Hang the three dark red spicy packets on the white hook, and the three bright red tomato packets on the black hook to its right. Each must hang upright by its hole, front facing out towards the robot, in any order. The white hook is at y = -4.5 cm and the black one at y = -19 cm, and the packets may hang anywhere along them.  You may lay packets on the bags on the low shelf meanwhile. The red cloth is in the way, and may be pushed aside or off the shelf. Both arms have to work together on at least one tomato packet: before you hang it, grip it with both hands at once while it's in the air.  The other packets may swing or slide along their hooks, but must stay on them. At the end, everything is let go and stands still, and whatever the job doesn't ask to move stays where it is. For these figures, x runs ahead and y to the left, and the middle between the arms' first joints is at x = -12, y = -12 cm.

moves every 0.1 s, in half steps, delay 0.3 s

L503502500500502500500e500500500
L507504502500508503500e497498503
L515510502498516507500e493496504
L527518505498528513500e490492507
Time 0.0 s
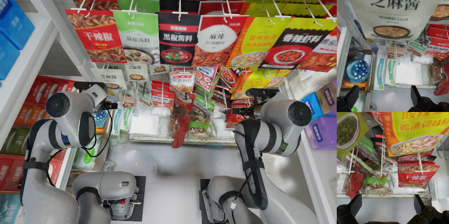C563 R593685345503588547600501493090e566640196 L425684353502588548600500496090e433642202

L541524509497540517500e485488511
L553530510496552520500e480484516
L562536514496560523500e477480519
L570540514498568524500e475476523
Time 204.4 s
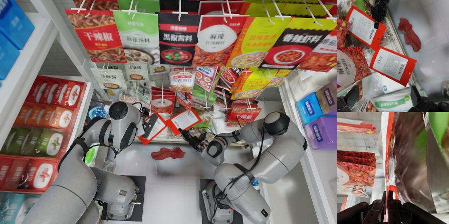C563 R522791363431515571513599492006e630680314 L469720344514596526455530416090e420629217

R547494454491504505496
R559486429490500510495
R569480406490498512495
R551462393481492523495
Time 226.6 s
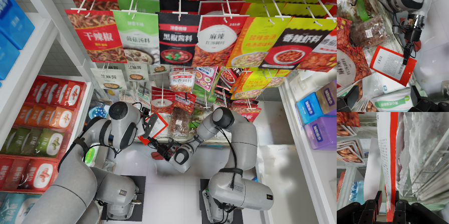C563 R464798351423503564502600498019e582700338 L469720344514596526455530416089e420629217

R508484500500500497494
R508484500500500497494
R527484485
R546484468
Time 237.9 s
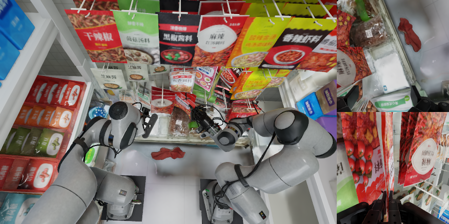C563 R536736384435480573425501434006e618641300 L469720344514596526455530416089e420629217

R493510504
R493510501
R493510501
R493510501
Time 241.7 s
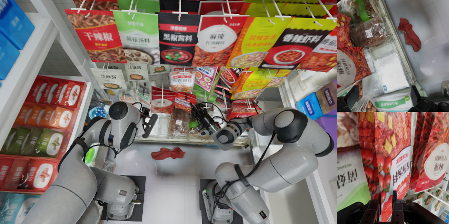C563 R540738389440480578421501439019e620644302 L469720344514596526455530416089e420629217

R534492504
R553494484499496501512
R571494464499496501512
R584496438497494500511
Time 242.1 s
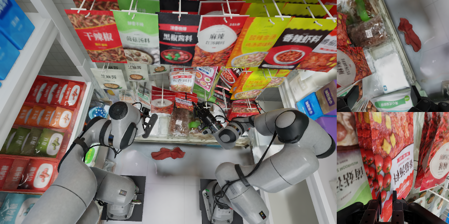C563 R543738391440479577421502439019e621644301 L469720344514596526455530416089e420629217

R584494417497492500500
R561490422496492498500
R530492409496488496500
R502494400495484494500
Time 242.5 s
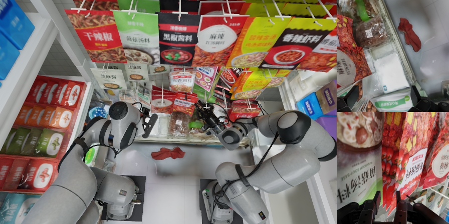C563 R550739388439480577421502438031e623644298 L469720344514596526455530416089e420629217

R490496395496482493500
R489498388495482491500
R493498387496484490500
R497498391498486489500
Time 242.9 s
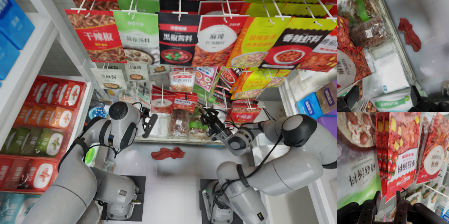C563 R554741378436482575423503436031e624641293 L469720344514596526455530416089e420629217

R502494414499490490500
R503494424497490491500
R501494431499490493500
R501494434499490493500
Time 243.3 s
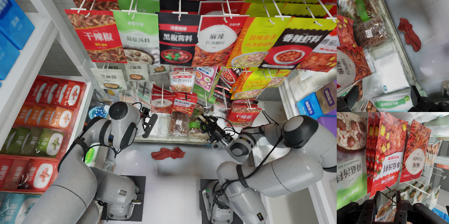C563 R551743366431486571428505431031e623638291 L469720344514596526455530416089e420629217

R502496438499492493500
R505496444499492493500
R506496448499494493500
R507496452497494494500
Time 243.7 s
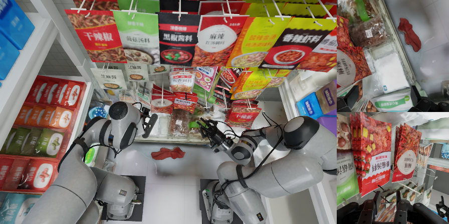C563 R550743359428488569430506428031e622637289 L469720344514596526455530416089e420629217

R507496452497494494500
R507496452497494494500
R507496455497494494500
R510496461497494494500
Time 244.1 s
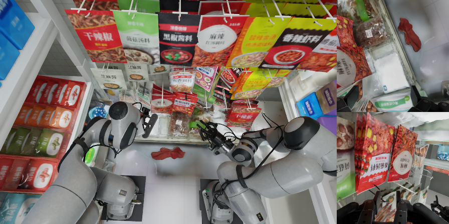C563 R549744355427489567432507427031e621636288 L469720344514596526455530416089e420629217

R510496466499496496500
R510496469499496496500
R511496471499496496500
R511496471
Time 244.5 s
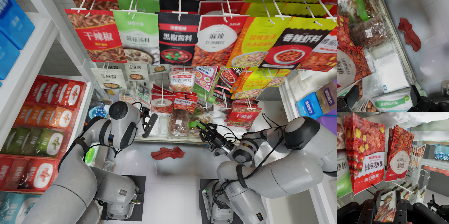C563 R548744353426489567433508427031e621635287 L469720344514596526455530416089e420629217

R511496476
R508496485
R503496492
R499496496
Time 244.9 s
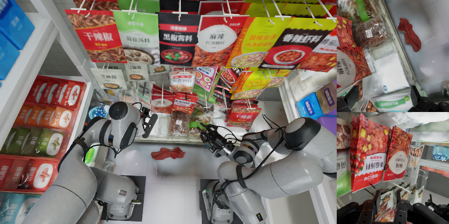C563 R549744351425490566434509426031e621634287 L469720344514596526455530416089e420629217

R499498501
R498500504
R498500504
R497500506
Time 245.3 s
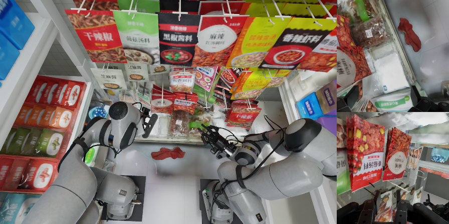C563 R550743349425492566434510426031e619632285 L469720344514596526455530416089e420629217

R497500506
R497500506
R497500506
R497500506
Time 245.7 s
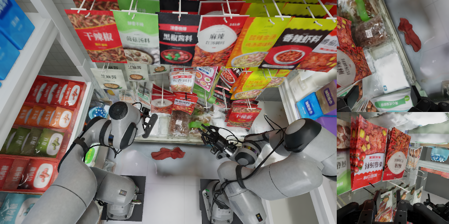C563 R550743349425492566434509425031e619632285 L469720344514596526455530416089e420629217

R497500506
R497500506
R497500503
R497500503
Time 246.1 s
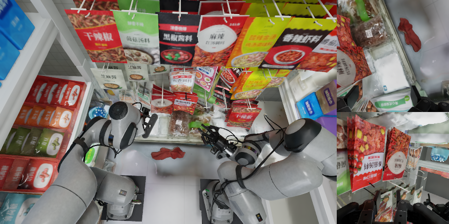C563 R550743349425492566434509425031e619632285 L469720344514596526455530416089e420629217

hold
hold
hold
hold
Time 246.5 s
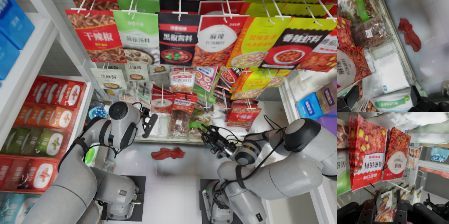C563 R550743349425492565434509425031e619632285 L469720344514596526455530416089e420629217

hold
hold
hold
hold
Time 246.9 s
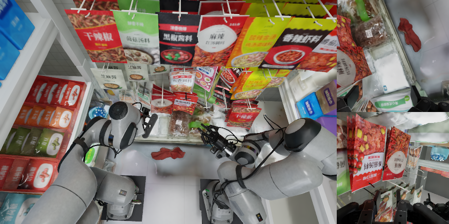C563 R550743349425491565434508425031e619633285 L469720344514596526455530416089e420629217

hold
hold
hold
hold
